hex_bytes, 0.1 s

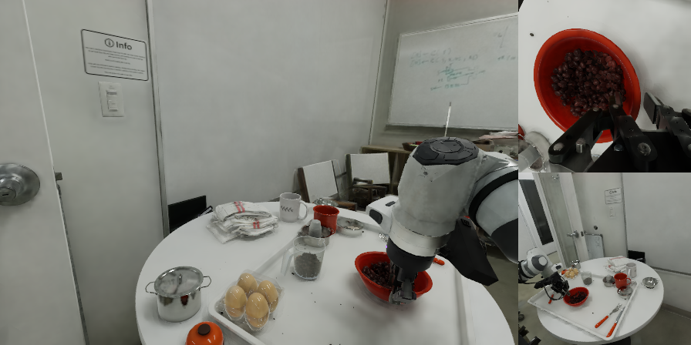R 295 365 453, 12 94 33, -32 35 -88, 31. Camera 424, 1 24 97, 100 -3 0

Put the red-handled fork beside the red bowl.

8067F878B7F7806813970
